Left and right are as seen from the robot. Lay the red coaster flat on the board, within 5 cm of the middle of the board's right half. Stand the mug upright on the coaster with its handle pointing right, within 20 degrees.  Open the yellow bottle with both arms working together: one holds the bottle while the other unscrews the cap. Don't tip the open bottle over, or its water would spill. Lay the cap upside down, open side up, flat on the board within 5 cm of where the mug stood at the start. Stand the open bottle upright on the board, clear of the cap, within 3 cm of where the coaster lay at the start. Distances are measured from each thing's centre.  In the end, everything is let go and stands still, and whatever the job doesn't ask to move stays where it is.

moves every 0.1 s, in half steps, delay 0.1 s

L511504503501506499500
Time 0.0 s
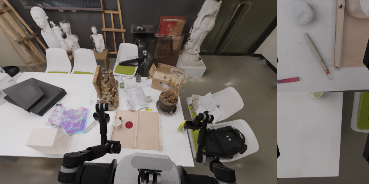C551 R636802382501600501600499493080e639783314 L423802399500600501600500491080e445779332

R497498503 L524512504503512497500
R497496503 L548520511504526493500e480518486
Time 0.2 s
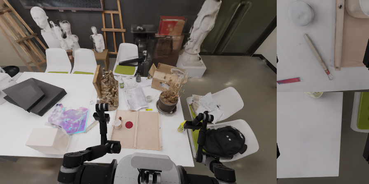C551 R636802382501600501600499493080e639783314 L424802400501600501599499488080e444779332

L571528514506538492500e472522480
L585538517508550492500
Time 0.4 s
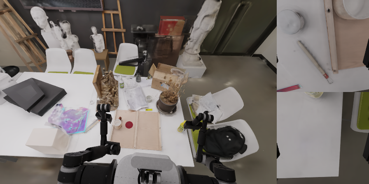C551 R636802382501600501600499493080e639783314 L431804402505600503597496476080e443781331

L603546521508560489500
L610546520508560489500e472516489
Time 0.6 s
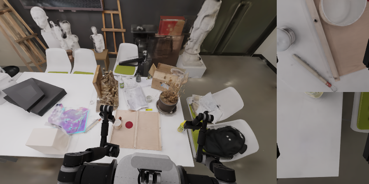C551 R636802382501600501600499493080e639783314 L440808404509599506590495456080e441783329

L613546520510562487500e459514496
L605548520511564489500
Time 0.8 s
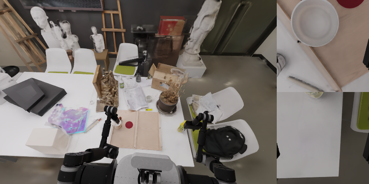C551 R636802382501600501600499493080e639783314 L453812407516598507576492436080e439784328

L607546520510562487500
L609546521508560489500e469490528
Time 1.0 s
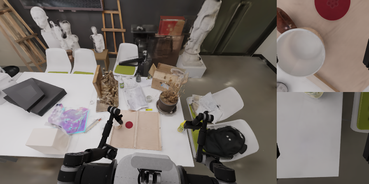C551 R636802382501600502600499493080e639783314 L465817409522597507557493418080e436784329

L609548521508560489500e466482540
L603546524511562489500
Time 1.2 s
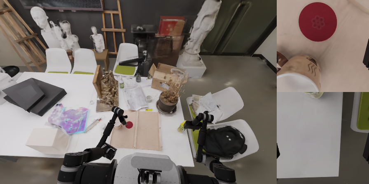C551 R636802382501600502600499493080e639783314 L478822412529596504536493407080e434783332

L606542524511560489500
L585542517506544492500
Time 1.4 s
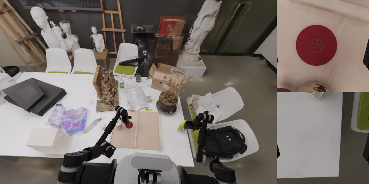C551 R636802382501600502600499493080e639783314 L489827415533594501512497401080e433780336

L566542513503530494500e503466542
L542532508503514497500e493478530
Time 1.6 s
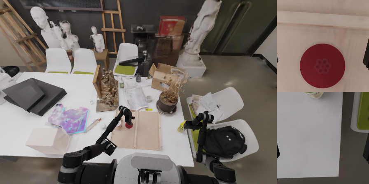C551 R636802382501600502600499493080e639783314 L497832416536593498497499400080e434777341

L514524506
L507516499
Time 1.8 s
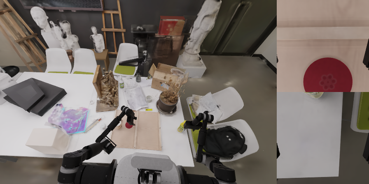C551 R636802382501600502600499493080e639783314 L501835417537593497492500400080e433775343

L506506497
L504502499
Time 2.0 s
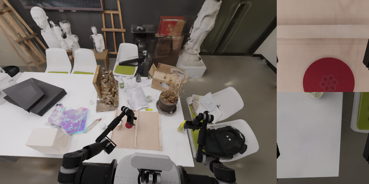C551 R636802382501600502600499493080e639783314 L501836417536593497493500400080e433775343

L503502497
L504500499
L504502499
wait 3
L501508499
L501518499
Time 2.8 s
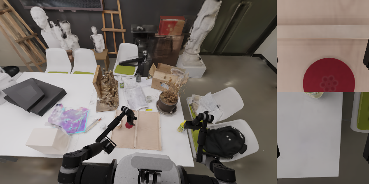C551 R636802382501600502600499493080e639783314 L501836418537593498493500400080e433775344

L501534499497500500500
L503546500e490492513
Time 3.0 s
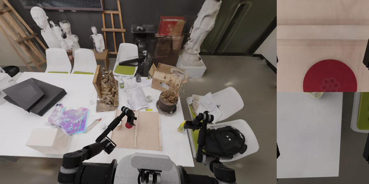C551 R636802382501600502600499493080e639783314 L501839418537593497493500400080e434774344

L494540497e480498508
L480530494
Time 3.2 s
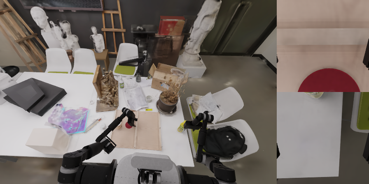C551 R636802382501600502600499493080e639783314 L503843417538593496492499400080e433774344

L479526490
L479524487
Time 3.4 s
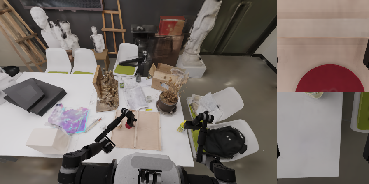C551 R636802382501600502600499493080e639783314 L500846417537593497493499400080e431775344

L482520490
L484516493e475504500
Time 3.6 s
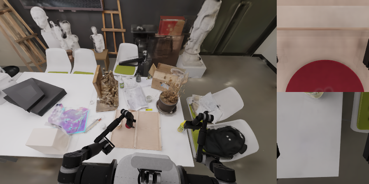C551 R636802382501600502600499493080e639783314 L499848415537593496493499400080e430776343

L490510496e479500504
L492504500
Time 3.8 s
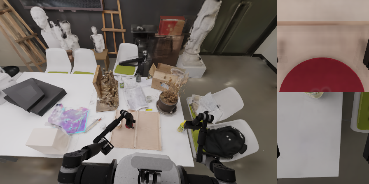C551 R636802382501600502600499493080e639783314 L497850415537593496492499400080e428776343

hold
hold
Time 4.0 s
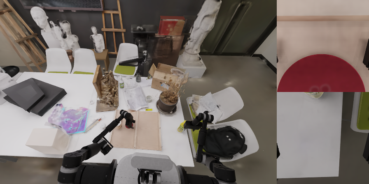C551 R636802382501600502600499493080e639783314 L497850415537593496492499400080e427776343

hold
L493504501
L487508501
L484510501
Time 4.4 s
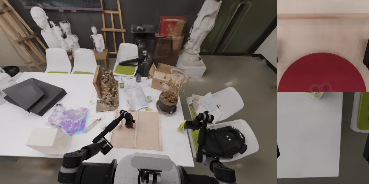C551 R636802382501600502600499493080e639783314 L496850415537593497493499400080e426776343

L484510501
L484506501
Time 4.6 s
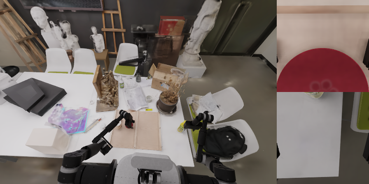C551 R636802382501600502600499493080e639783314 L495851415537593497492499400080e426777343

L482502501
L480500503
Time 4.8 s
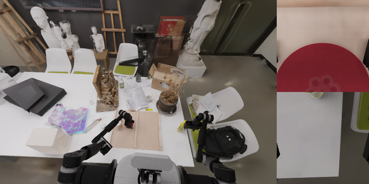C551 R636802382501600502600499493080e639783314 L494851415537593497492500400080e425777342

L479502501e477498503
L486502500e480498503
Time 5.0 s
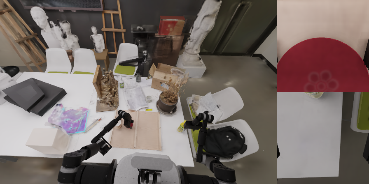C551 R636802382501600502600499493080e639783314 L492851415537593497492499400080e423777342

L487502501
L493500501500500500491
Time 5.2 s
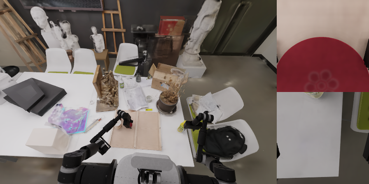C551 R636802382501600502600499493080e639783314 L491851416538593497492500400080e421777343

L497500500500500500491
L500500500500500500493
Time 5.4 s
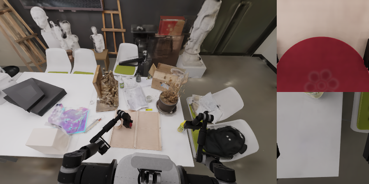C551 R636802382501600502600499493080e639783314 L490851416538593497492500400079e421777343

L500500500500500500493
L499500501500500500493
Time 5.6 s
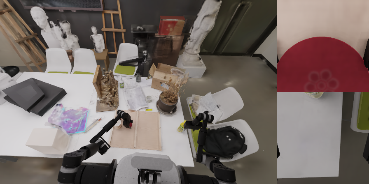C551 R636802382501600502600499493080e639783314 L490851416538593497492500400079e421777343

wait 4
L500490500
L500480500
L520464497
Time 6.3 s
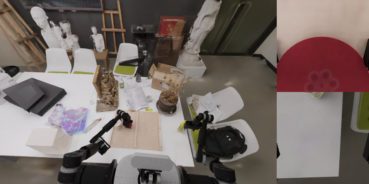C551 R636802382501600502600499493080e639783314 L490850415537593496492499400079e421777343

L538450493
L566456487501498499490
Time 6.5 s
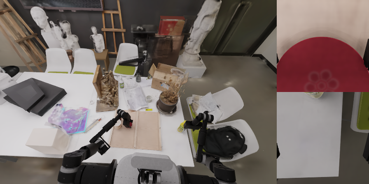C551 R636802382501600502600499493080e639783314 L491847415537593496493499400079e421777343

L589466484501494499490
L602482480501490499490
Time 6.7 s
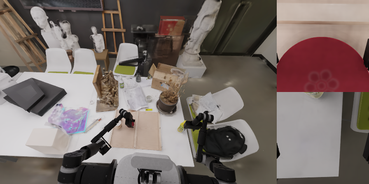C551 R636802382501600502600499493080e639783314 L499843414537593497495499400079e425776343

L609494479501486499490
L609498476499486499504
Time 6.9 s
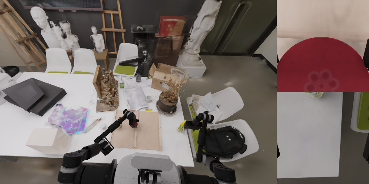C551 R636802382501600502600499493080e639783314 L509841412537593500500500400079e432776342

L610496475499488499500e561486501
L612496476501486499490e557480506
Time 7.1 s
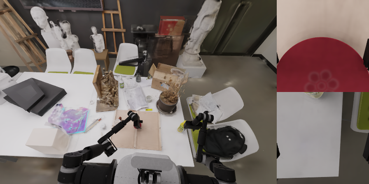C551 R636802382501600502600499493080e639783314 L520841410537593502506499400079e439776341

L605498480503486500490
L598506479500490500504
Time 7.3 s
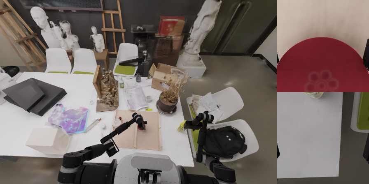C551 R636802382501600502600499493080e639783314 L531842408537593505513500401078e445774341

L592514479499492499500
L561528484e534472514
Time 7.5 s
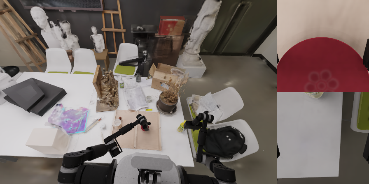C551 R636802382501600502600499493080e639783314 L541843406536593506517500401078e452771341

L533540490e514476520
L506536503
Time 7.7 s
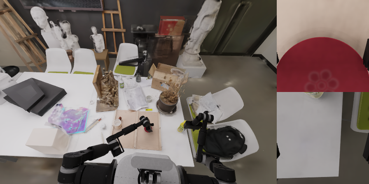C551 R636802382501600502600499493080e639783314 L548846404538592506518499402078e456769342

L503524500
L504510499500500500514
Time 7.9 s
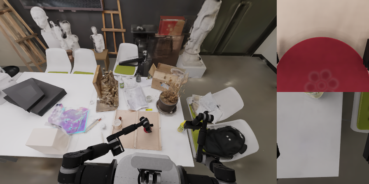C551 R636802382501600502600499493080e639783314 L547851405536593507518500402078e457767343

Le492494511
Le490494513
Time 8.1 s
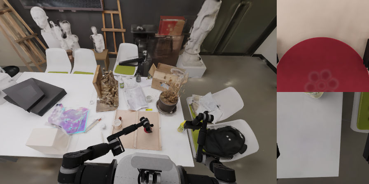C551 R636802382501600502600499493080e639783314 L548851404537593506518500402079e457767343

L496500504
hold
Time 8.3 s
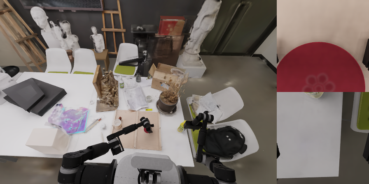C551 R636802382501600502600499493080e639783314 L548851404537593506518500402079e457766344

hold
hold
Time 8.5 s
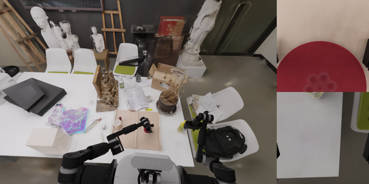C551 R636802382501600502600499493080e639783314 L548851404537593506517500402079e456766344

hold
L503488500
L506478500
L494454500500500500465
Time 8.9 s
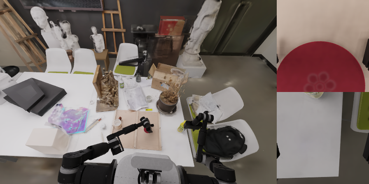C551 R636802382501600502600499493080e639783314 L548849404537593506518500402079e456766345

L480436500500500500465
L434450501501500504482
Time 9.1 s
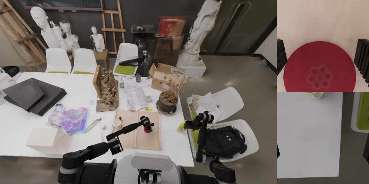C551 R636802382501600502600499493080e639783314 L547843404537593506518500402056e453767345

L391468501500498508500
L374476501500498508500
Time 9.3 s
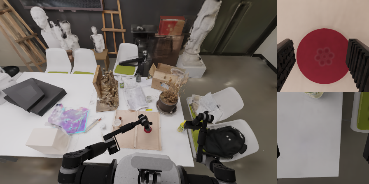C551 R636802382501600502600499493080e639783314 L539837404535594507518501402047e446769346

L371476501500500508500
L368478501497498508500
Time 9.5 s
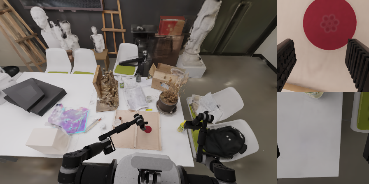C551 R636802382501600502600499493080e639783314 L526835404531595507518501402046e436772346

L371476501497498508500e419522484
L371474501499498510500e425520482
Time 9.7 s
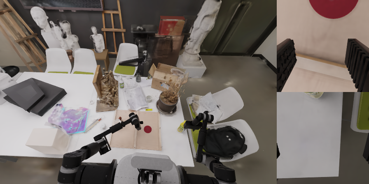C551 R636802382501600502600499493080e639783314 L513832404528596505518500402045e426774346

L377476499499498507500
L374476501500500508500
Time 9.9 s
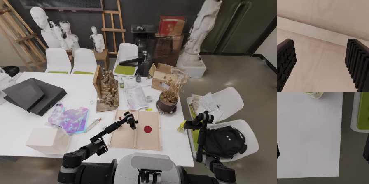C551 R636802382501600502600499493080e639783314 L499829403525597505519500402045e418776344

L371474501499498510500
L373474500499498510500
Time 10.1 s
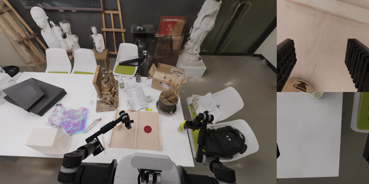C551 R636802382501600502600499493080e639783314 L486826403522598504519500402045e409776343

L373474500499498510500e426496483
L390478500500498508500e441498483
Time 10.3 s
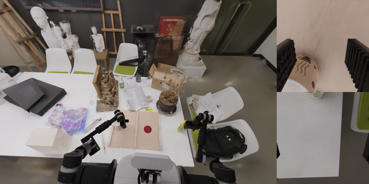C551 R636802382501600502600499493080e639783314 L473823403518598504520500402045e401775342

L409482500500500506500
L439488499
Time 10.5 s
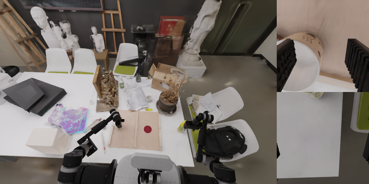C551 R636802382501600502600499493080e639783314 L462821403515599503520500402045e395775341

L462492501500498503500
L483496500
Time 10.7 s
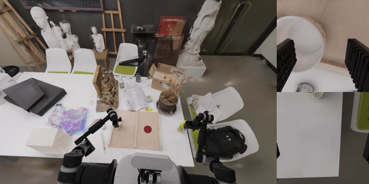C551 R636802382501600502600499493080e639783314 L456819403514599503520500402045e390774340

L496500501
L500500500
